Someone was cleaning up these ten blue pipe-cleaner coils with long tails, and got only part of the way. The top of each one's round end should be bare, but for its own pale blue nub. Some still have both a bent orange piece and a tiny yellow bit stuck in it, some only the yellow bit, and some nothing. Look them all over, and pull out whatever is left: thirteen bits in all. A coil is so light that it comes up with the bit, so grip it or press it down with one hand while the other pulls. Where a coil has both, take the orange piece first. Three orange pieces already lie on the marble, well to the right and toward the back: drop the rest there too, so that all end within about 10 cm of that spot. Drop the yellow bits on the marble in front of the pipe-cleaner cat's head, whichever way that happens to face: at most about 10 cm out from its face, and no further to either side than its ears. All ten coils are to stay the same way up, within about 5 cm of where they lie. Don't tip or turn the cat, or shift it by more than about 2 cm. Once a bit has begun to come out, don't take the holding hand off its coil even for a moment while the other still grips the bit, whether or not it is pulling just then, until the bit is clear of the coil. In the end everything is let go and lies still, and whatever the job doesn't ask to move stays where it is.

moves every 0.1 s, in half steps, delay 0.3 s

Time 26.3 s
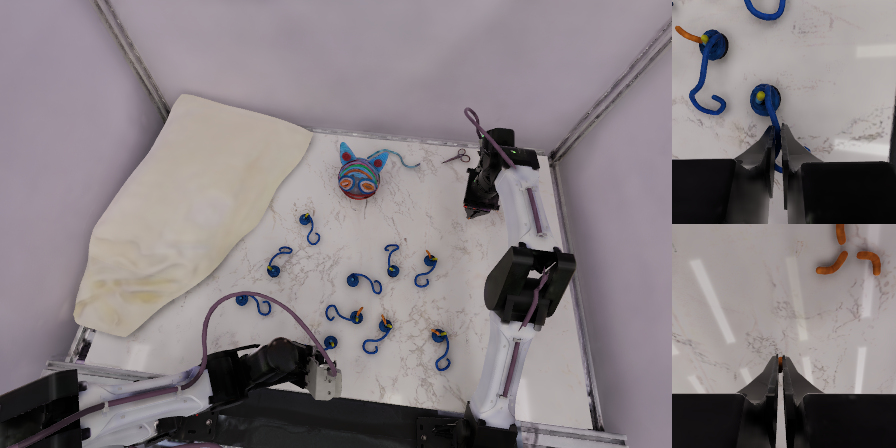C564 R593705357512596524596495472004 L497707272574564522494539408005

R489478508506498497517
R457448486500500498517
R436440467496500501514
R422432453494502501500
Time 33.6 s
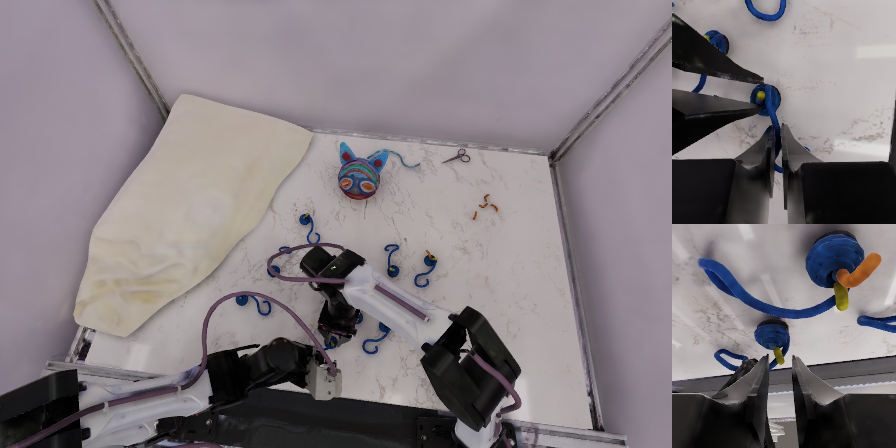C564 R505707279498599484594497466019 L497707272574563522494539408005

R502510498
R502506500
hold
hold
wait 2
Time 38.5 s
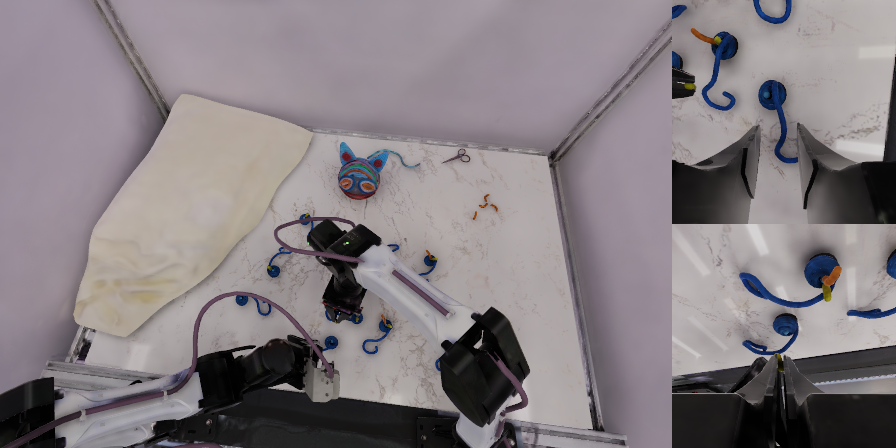C564 R508696291496600493591501459005 L497702271575562523495540409030

R523488616539510502496 L501472490497506507491
R524494618538510500496 L505484493497510505491
R525500616536510499496 L507496495497512505494
R526510618536512499496 L510502499497514505500
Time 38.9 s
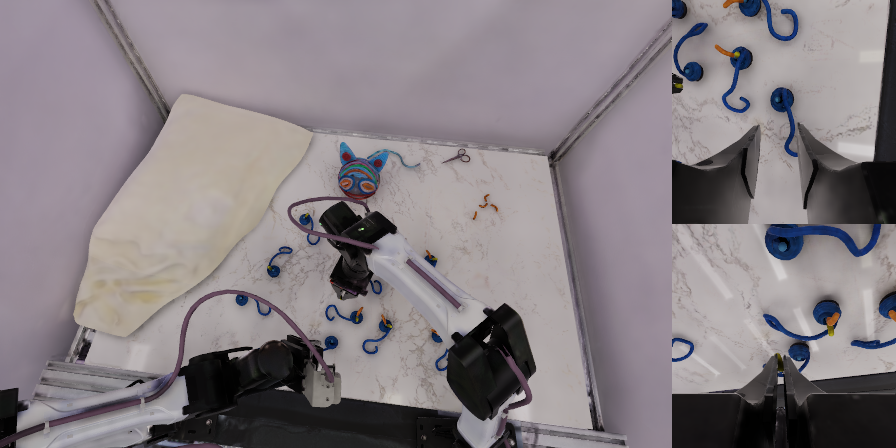C564 R510694303494600506588508453005 L497693270575562523495540409029

R526518619534512497496 L517502504498516502500
R525524616534512497496 L517504506498516502500
R526526619534512497496 L519504503498518502500
R526528621536512497496 L521498503498520500500
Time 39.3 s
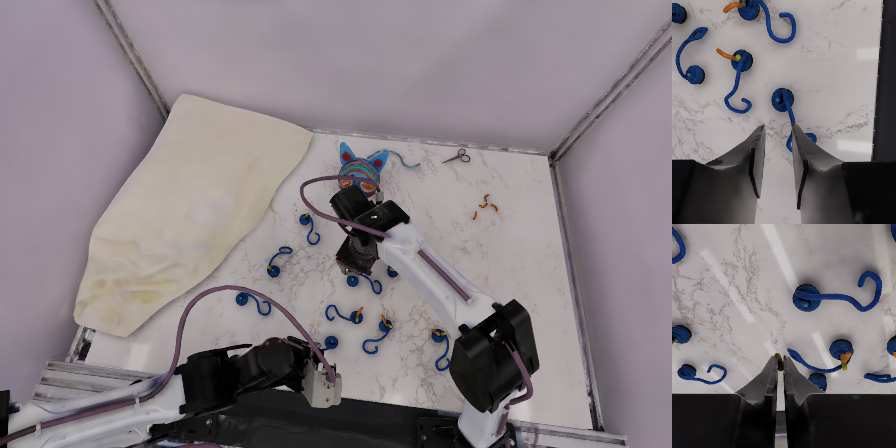C564 R513693317493598520585516449005 L498692270575563520491539409022

R526528619536512497496 L523494503500520500500
R526532621536514497496 L521496505500520500500
R526536621536514497496 L521498503498522502500
R526534618536514497496 L519500503498520502500
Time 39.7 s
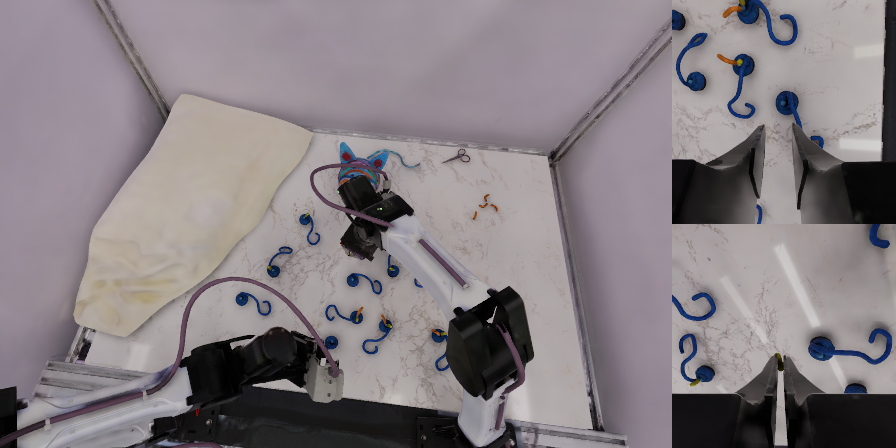C564 R516697329495595531581522446005 L499692272575564516487539409022

R524534608534512497496 L521500505498522500500
R523530598532510497496 L519500503498522500500
R517524576526508496496 L519502503498522500500
R516522556519504495496 L521500503498524500500
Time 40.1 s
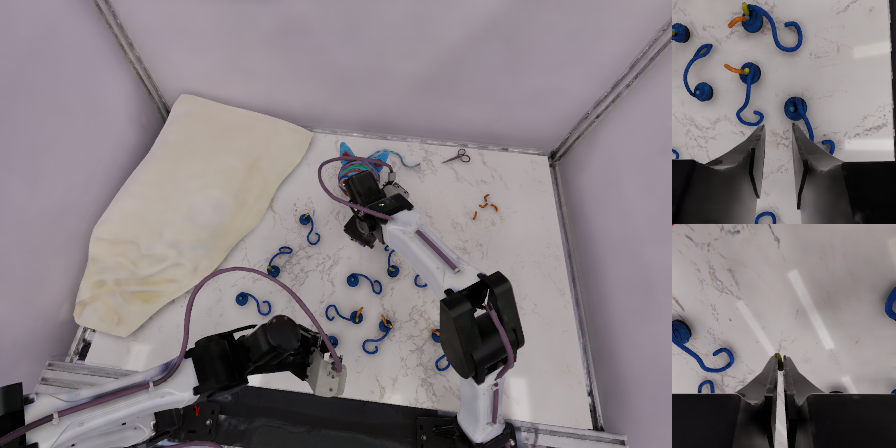C564 R518703342498591541578528443005 L501691274576564512481540410022

R520498515507502495515 L521500503498524500500
R524474482495498497515 L521500505496526501500
R529460461488498498513 L519502503496524501500
R529450439482496501500 L518502501496524501500
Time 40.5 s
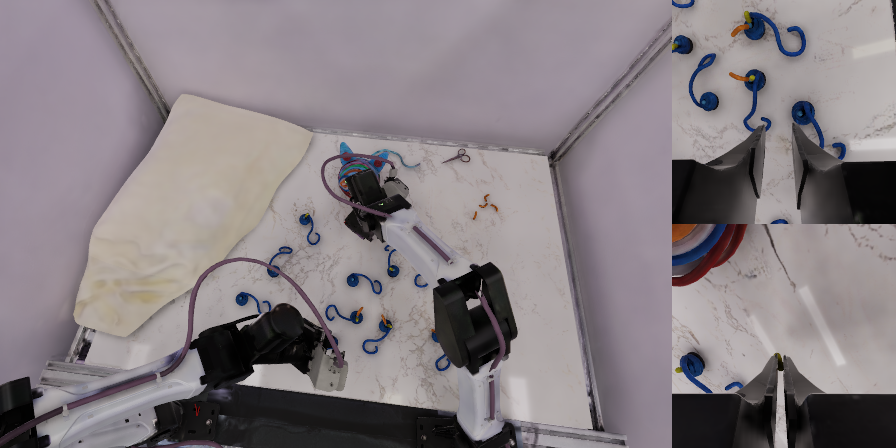C564 R518707349498588548576532443005 L502691276577564507475540412022

R530438427478494503500 L518504499496524501500
R527440425479494505500 L516504498496522501500
R528452415474494504500 L516504500496522499500
R527464407470494502500 L514506500496520499500
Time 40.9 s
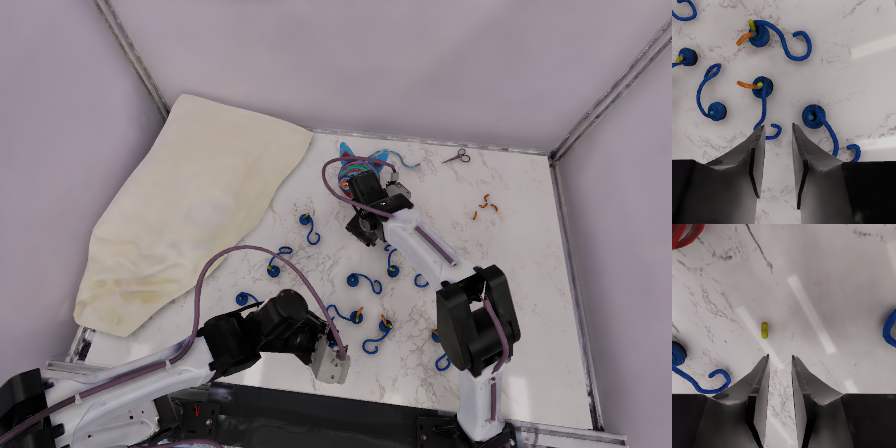C564 R520705342499592540577526442018 L504690279577564502469540414022

R526474405468494503500 L514506500496520499500
R523480397466492501500 L514506500496520501500
R520484392464492501500 L516506500496522499500
R519486394466492501500 L514506498496520499500
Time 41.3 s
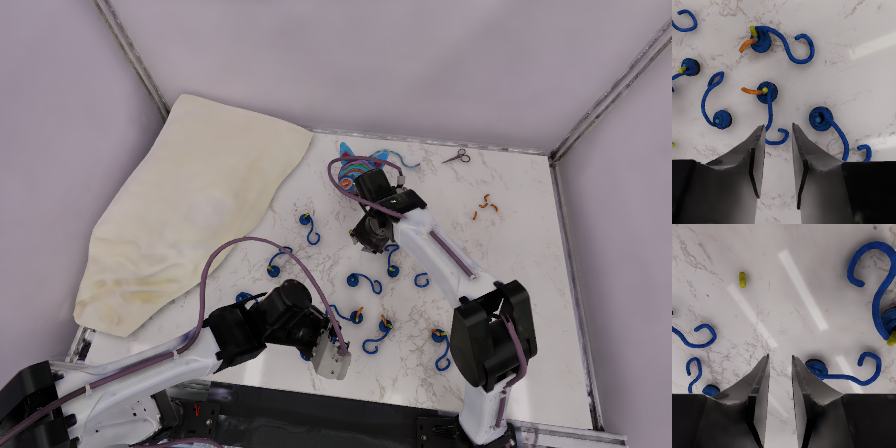C564 R522698331495596529578521441018 L506690281577564497463540416022

R514490391466492501500 L512512498494520499500
R512494389466492501500 L512516498494520501500
R506496394466492503500 L512516500494520499500
R500506403470492502500 L510528501494520499500
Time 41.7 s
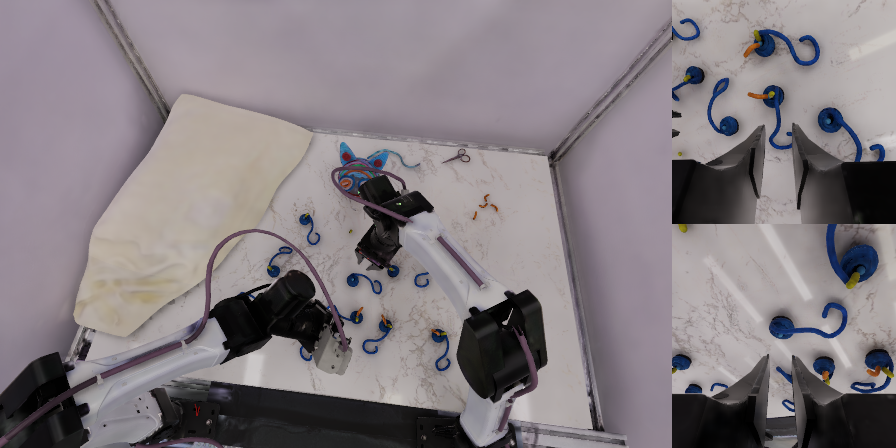C564 R524695318494599512579512440018 L507690283577564493459541419022

R498512419474492502500 L508534499494518499500
R498516432480494501500 L508538499494516499500
R499512450486496502500 L510530499496514499500
R499514464490498501500 L510524501495512497500
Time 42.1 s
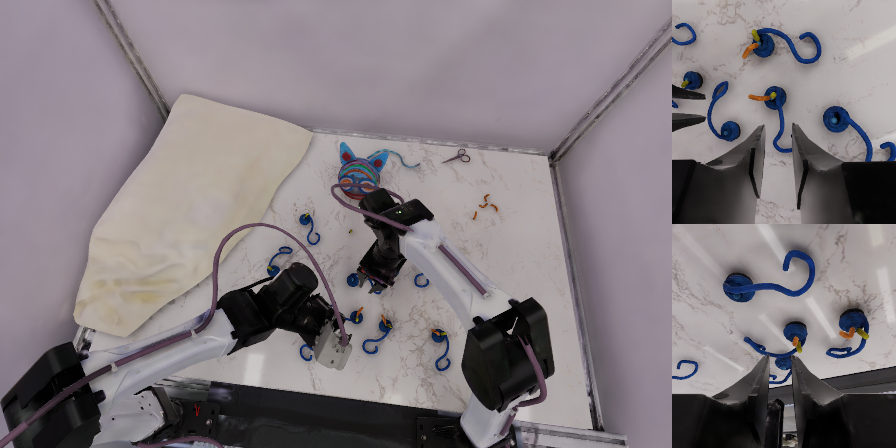C564 R524695305493600497581504441018 L508693284576564489454540421022

R499514478 L510520502497510494500
R498514484 L511520504497510494500
R498518486 L513520504497508494500
R496522488 L510522502495508495500
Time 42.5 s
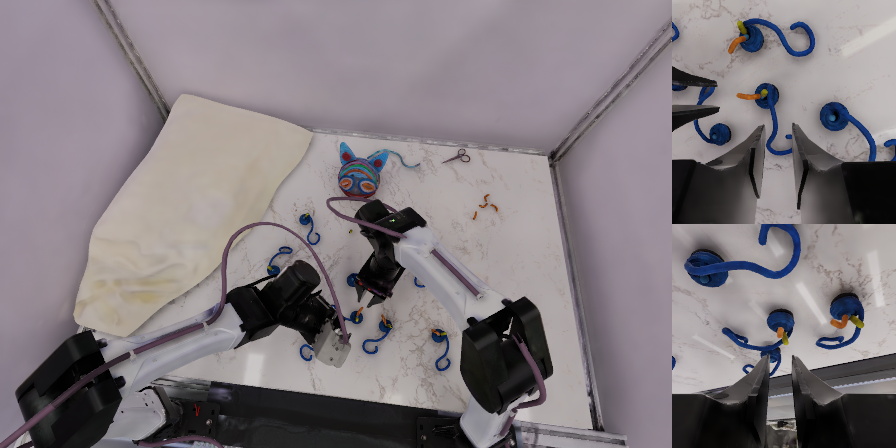C564 R523698298493599489582499443018 L507698285574566486451538422022

R497522490 L510522501495508495500
R495522493 L508520501495508495500
R497518494 L508516497495508495500
R499514496 L507514493493508497500
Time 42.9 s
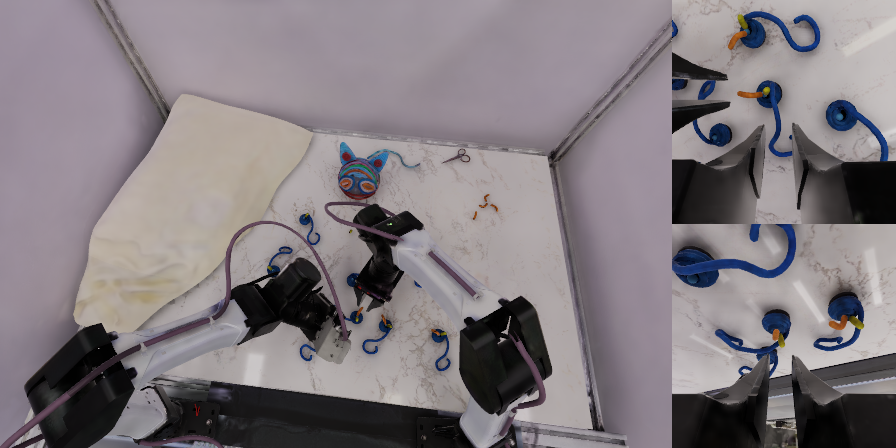C564 R523700297494599488582498443018 L508700287574566486451539422022

R501512496 L507510491493508497500
R503510493 L506510489493508497500
R503508493 L506508489493508497500
L506508489493506497500
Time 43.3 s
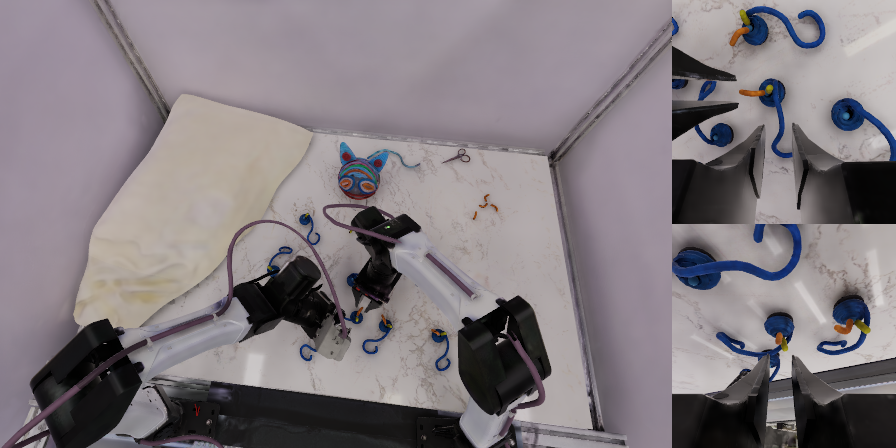C564 R522701297493599488582499443018 L508701289575565486451540422022

L505508491495506497500
L505502495
hold
hold
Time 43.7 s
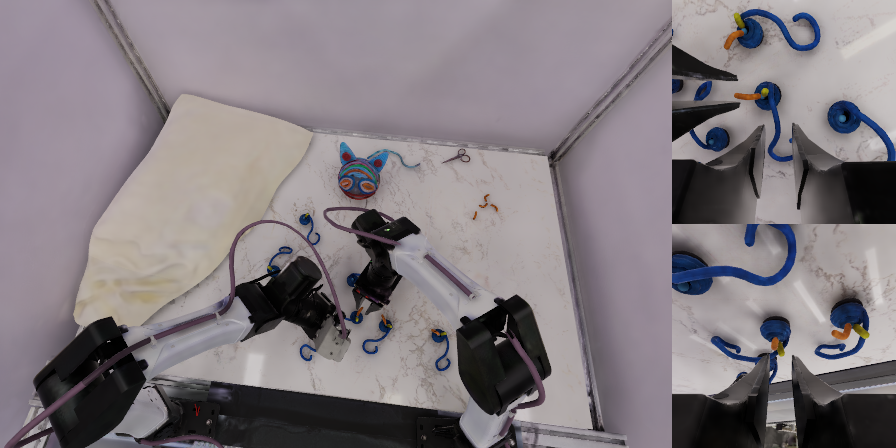C564 R522703296493599488582498443018 L508702288574565484450538423022

hold
hold
hold
hold
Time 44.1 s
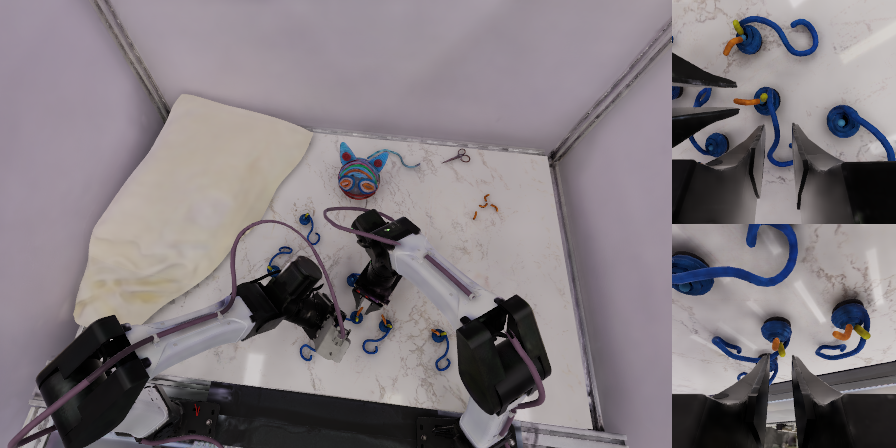C564 R522703296493599488582499443018 L509702287575563482449539423022

hold
hold
hold
hold
R496508501 L499510506
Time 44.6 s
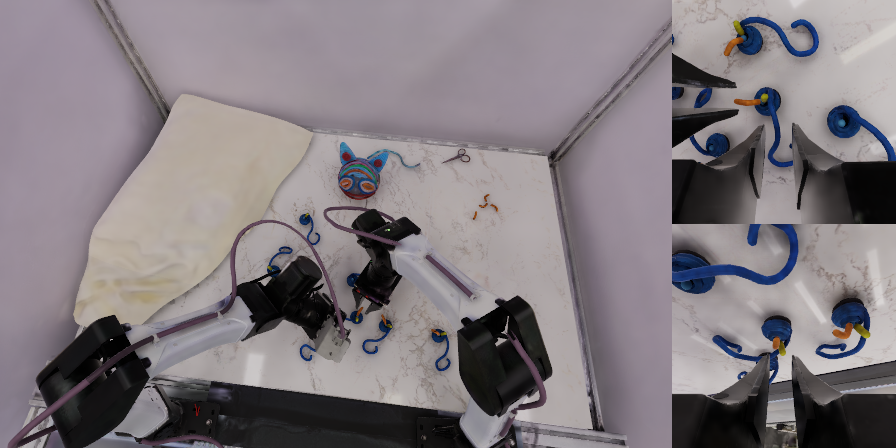C564 R522702296493599488582499443018 L509702287575563482449539423022

R492516499 L499516510
R491520497 L500520512
R492524499 L502518512
R492526501 L505514509
R494528503 L505514507
R494526503 L505510505
R496526501 L505508505
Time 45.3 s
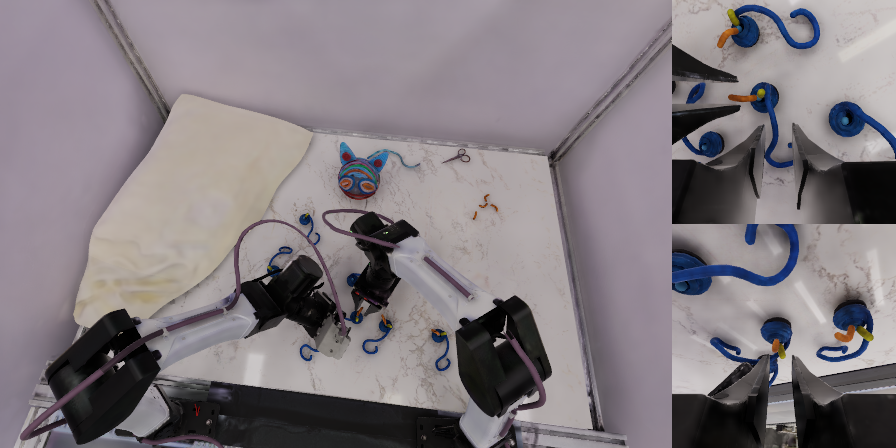C564 R521704295493599488582499443018 L509705289575564482449538423022

R496524503 L503506504
R498524500 L503506504
R498522500
R498520498
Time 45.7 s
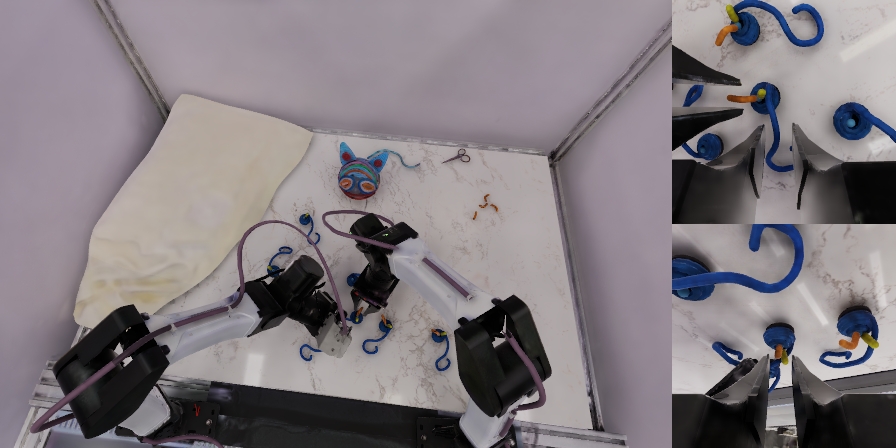C564 R521705296492599490582500443018 L510707289575564482449538423022

R498520498
R500520498
R500520498
R500514498
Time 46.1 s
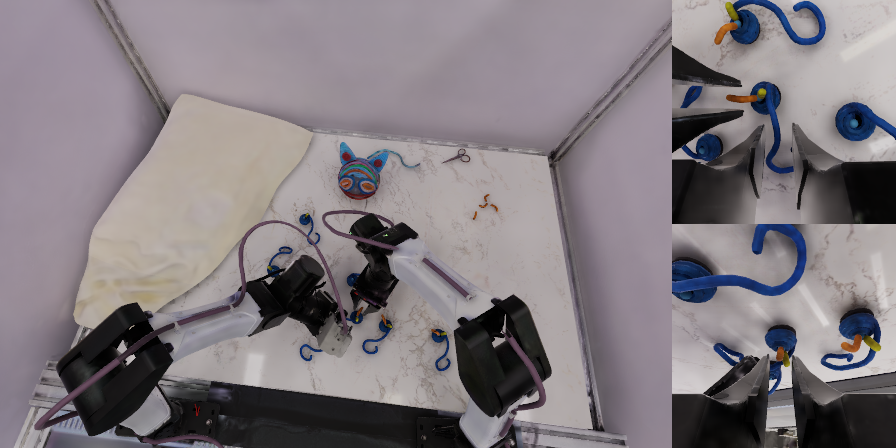C564 R521706296492599490582501443018 L510708290575564482449538423022

R500506498
hold
hold
hold
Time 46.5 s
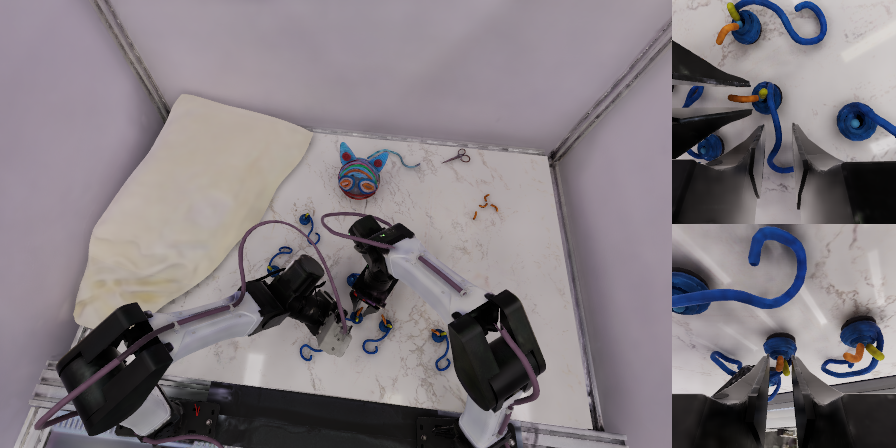C564 R521708296493599488582499443018 L510708290575564482449539423022

hold
L500500498500500500478
R500500500 L500500498500500500478
R500500500500500500481 L500500498500500500487
R500500500500500500481 L498502498498500502495
R500500500500500500489
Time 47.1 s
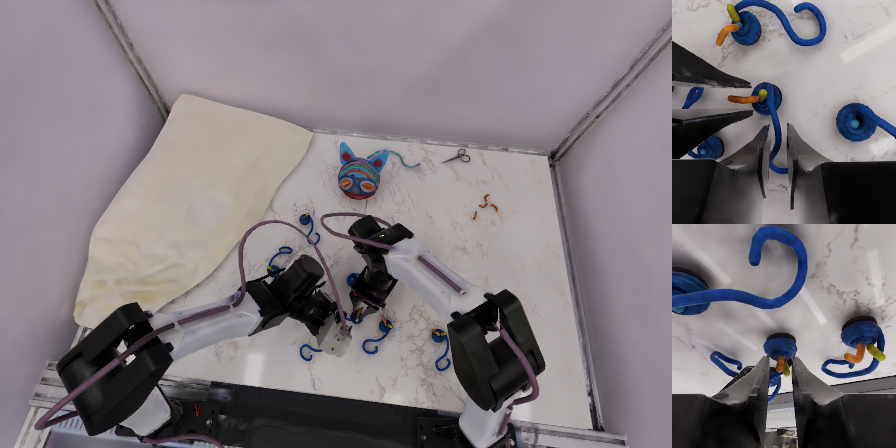C564 R521708296493599488582499443018 L510707290575563482449539423009

hold
hold
hold
R500492500 L498506498
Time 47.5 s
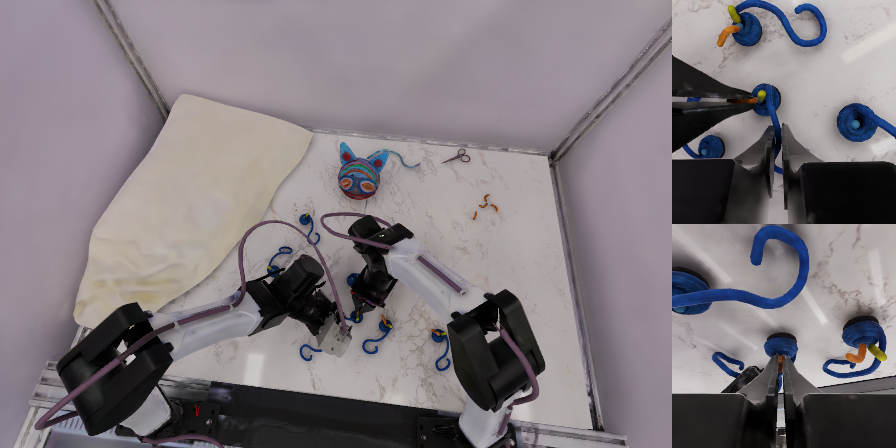C564 R520708296493599488582499443004 L510708290575563482449539423005

R502484500 L498510498
R500474500 L498510498
R500466500 L498510498
R500460502 L498510500
R500456502 L498508500
R499454504 L496504503
R499454504 L496502503
R497450509507500503497 L496500503
R497452509507500503497 L496498503
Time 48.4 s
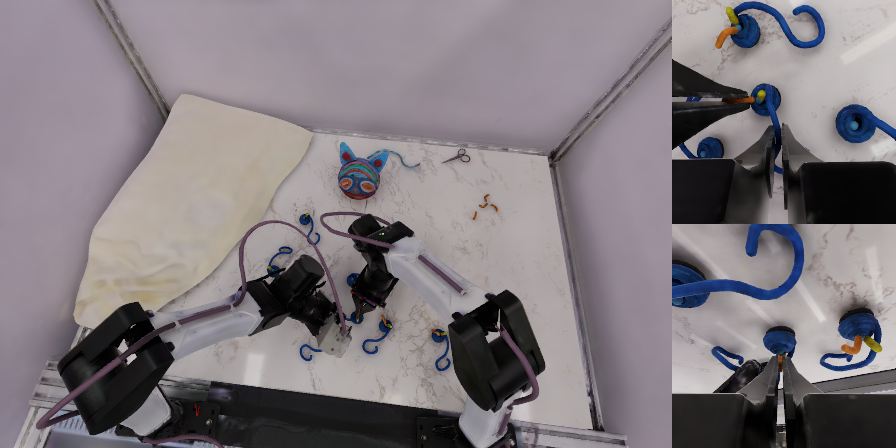C564 R521707295493599486582497443004 L510708290575563481449539424005

R495456509509500505497 L496498503
R496460511509500505497 L496500503
R495466509509500505497 L496500503
R495468509507500503497 L496500503
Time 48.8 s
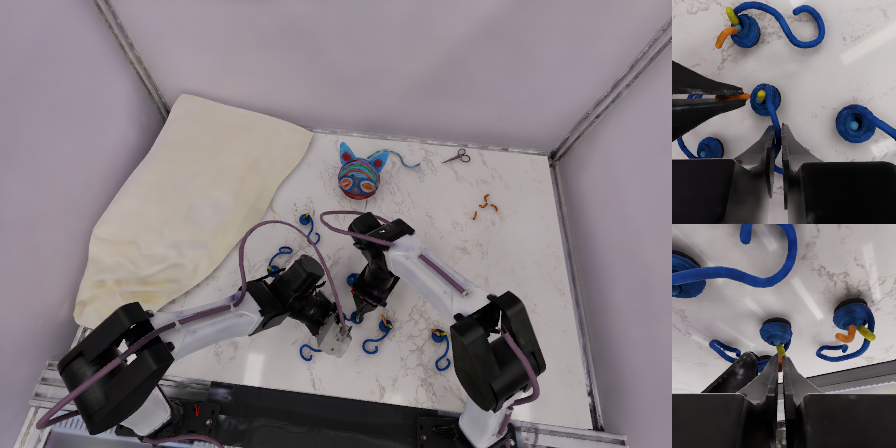C564 R521704294494599485582496443004 L510708290575563481449539424005

R496468511507500503497 L496500501
R496468511507500503497 L498500502
R496472511509500505497
R497480507507500503497
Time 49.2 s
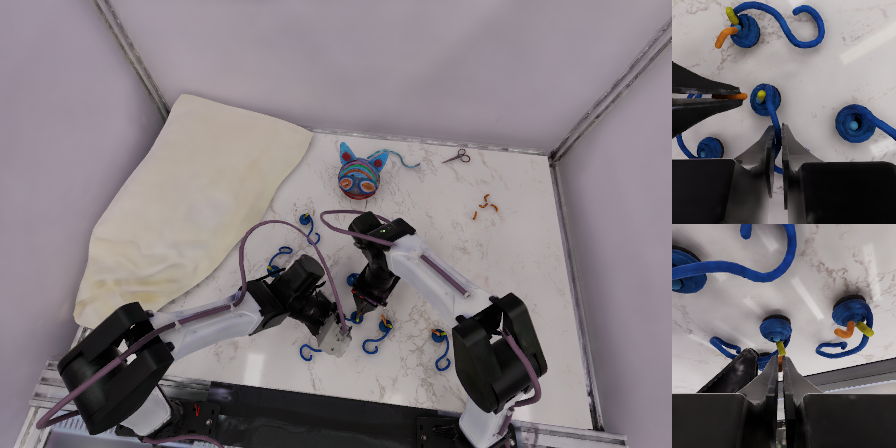C564 R521704294494599485582496443004 L510708289575563481448538423005

R500492502
hold
R500506500
R500506500
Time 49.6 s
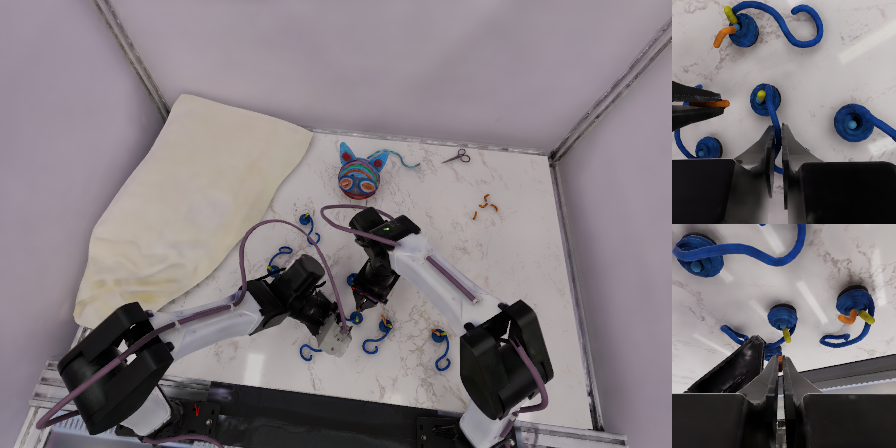C564 R520699296492599489582500443004 L510708289575563481448538423005

R500506500
R500506500
R500506500
R500506500
R500506500
R500506500
R500506500
R519496519502502498497
R540488539
R561484558506504497497
R579484567507506495497
R586488560507504493497
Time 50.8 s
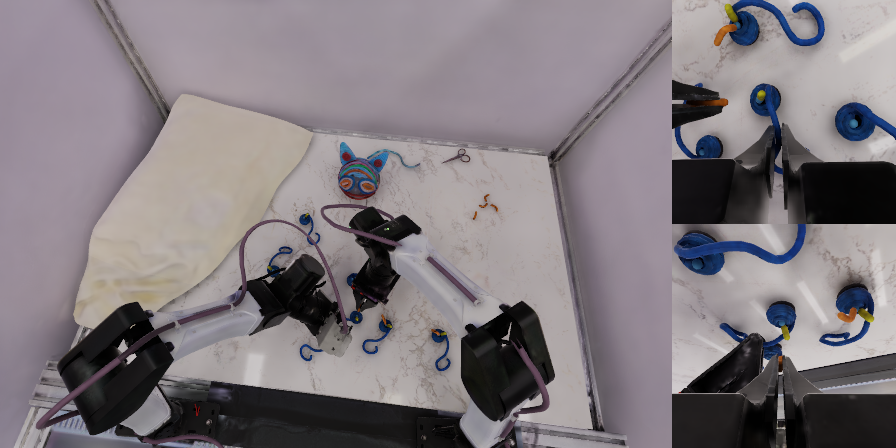C564 R521699296492599489582501443004 L510708290575564481448538423005

R583492556507500491497
R583494554505498491497
R583494554507498491497
R587496556507500491497
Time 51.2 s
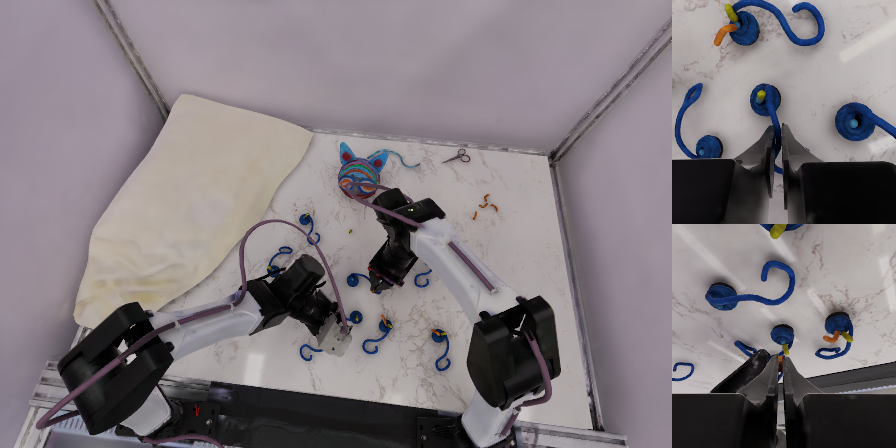C564 R530696306491599494578503438004 L510708290575564481448538423005

R589496554507500491497
R587496554507500491497
R589496554507500493497
R591498551509500493497
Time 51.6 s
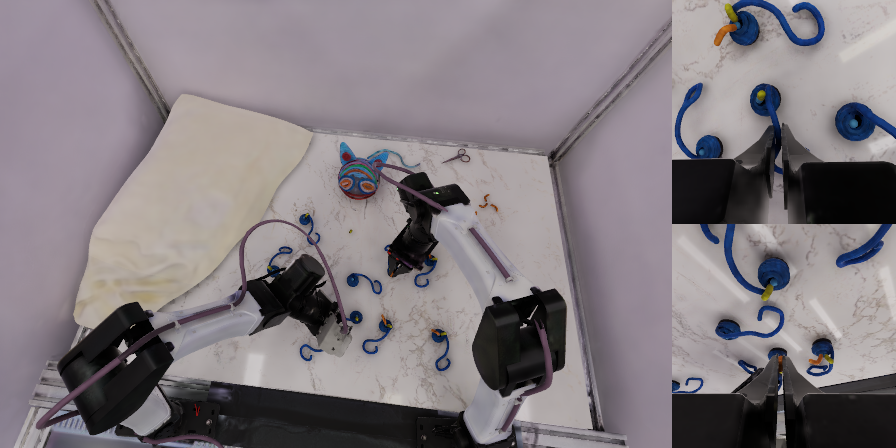C564 R541695315494600498577504436004 L510708290575564481448538423005

R588498550509500493497
R591500551509500491497
R589502555509500491497
R589504554509500491497
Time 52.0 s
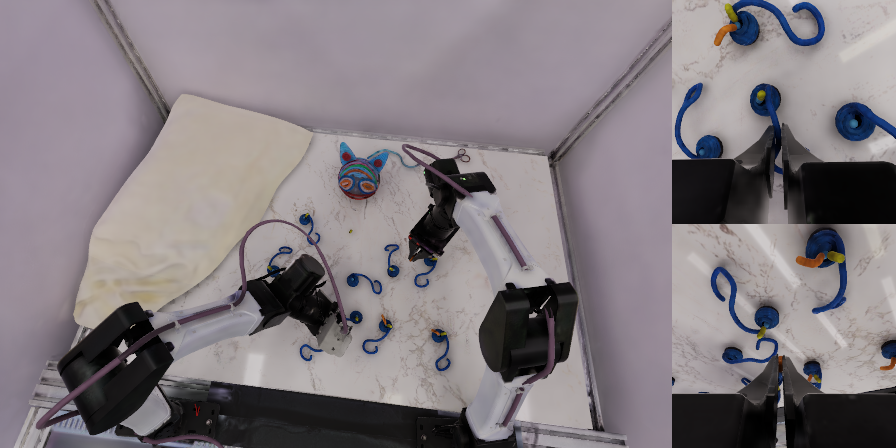C564 R553694324495600502575505434003 L510708290575564481448538423005

R591508551509500493497
R592512549511500492497
R591512551511500492497
R591516555513500492497
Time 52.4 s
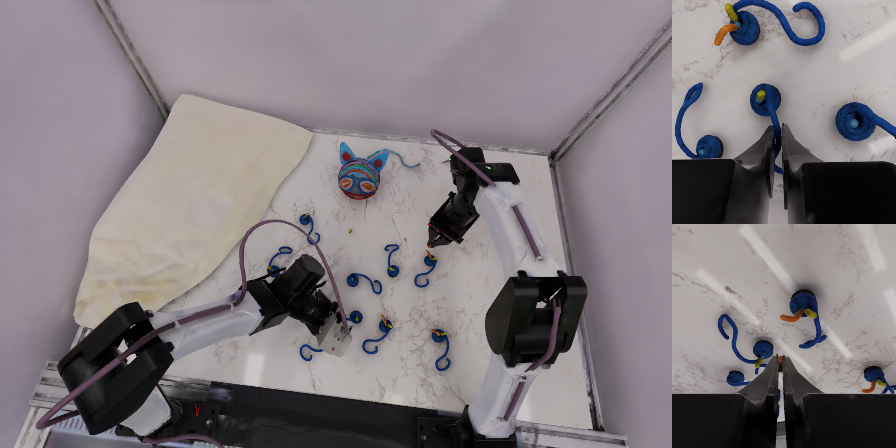C564 R564694332498600507573507432003 L510708290575564482448538423005

R590516561515500492497
R590518561515502492497
R592522561517502491497
R592524561517502489497
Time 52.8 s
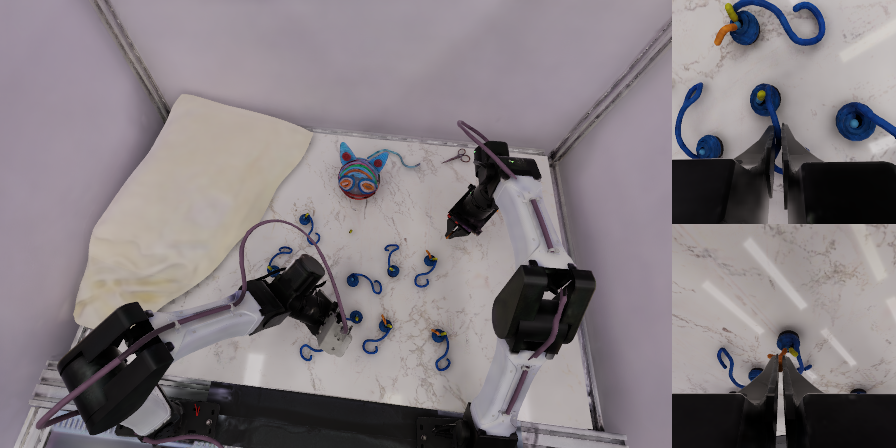C564 R576696339499599511571508430003 L510708290575564482448538423005

R592526559517502489497
R590530559517502489497
R590536559517502491497
R587540556517502491497
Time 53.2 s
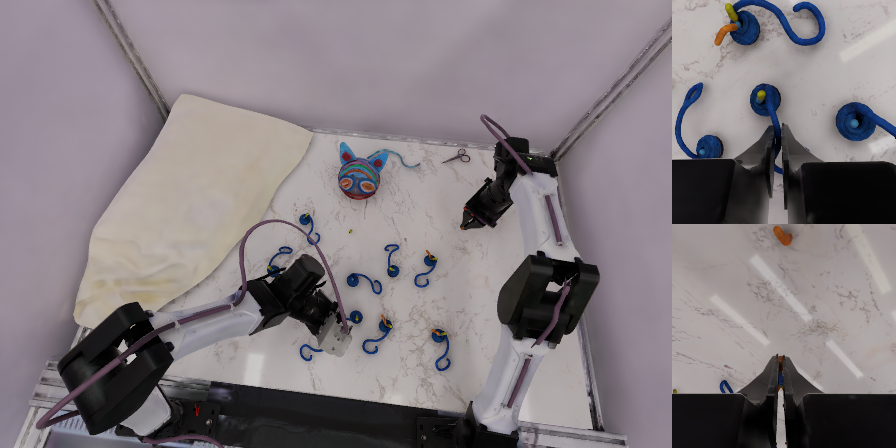C564 R587700346501599516569510428003 L510708290575564482448538423005

R581538553517502491497
R572534548515500492497
R552518539513498492497
R535504531513498494497
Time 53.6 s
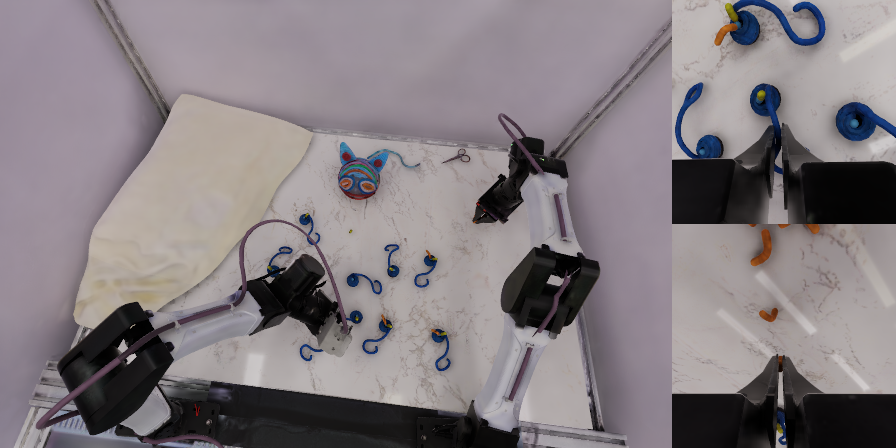C564 R598706353504598520567513427003 L510708290575564482448538423005

R507478507507498495517
R487456492504498497517
R464446475500500500515
R450434461496500501500
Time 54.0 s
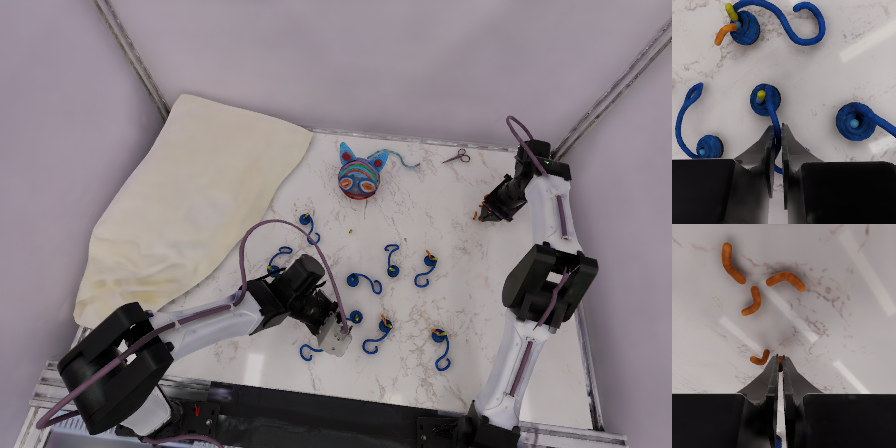C564 R603711357505597523567514427004 L510708290575564482448538423005

R432426453496500501500
R428424454498502500500
R432436449496504501500
R435448447494506501500
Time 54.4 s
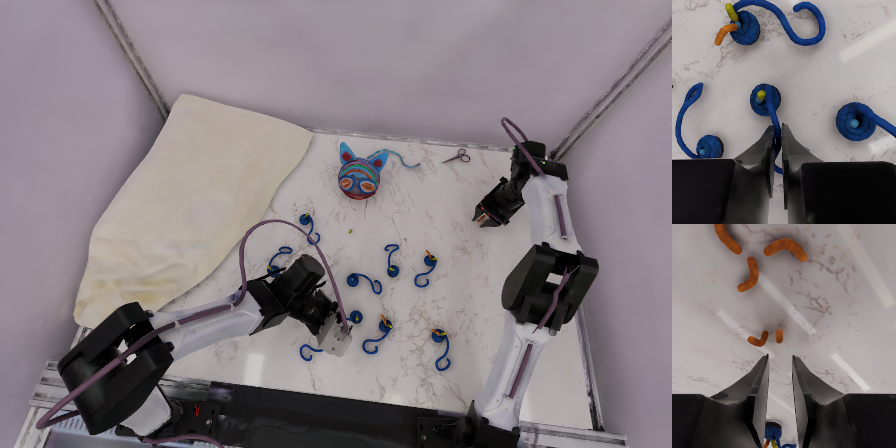C564 R599709353504598519567512427019 L510708290575564482449538423005

R437456445492506501500
R437462445492506501500
R435460443494506501500
R435458443494506501500
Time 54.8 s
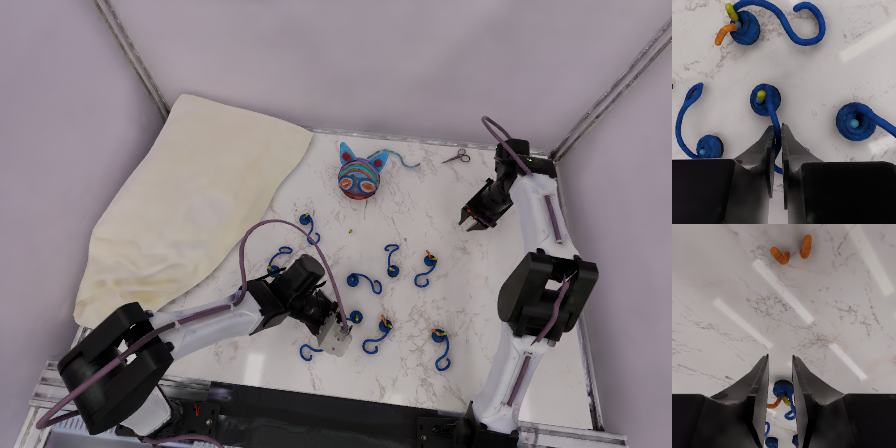C564 R586702346501599515568510427019 L510708290575564482449538423005

R437458445494506501500
R437460445494506503500
R434466439494506503500
R436470437492506503500
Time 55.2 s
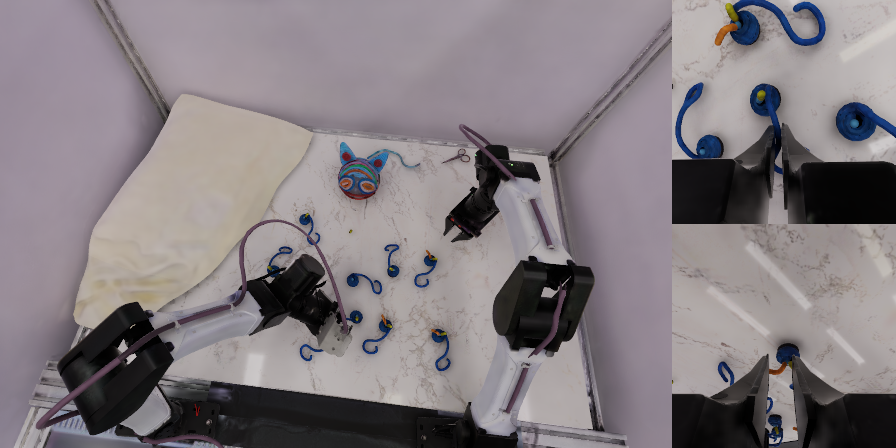C564 R575699338500600509567507426019 L510708290575564482449538423005

R432472435494506503500
R430476438495506505500
R432480437493506505500
R432482437493506507500
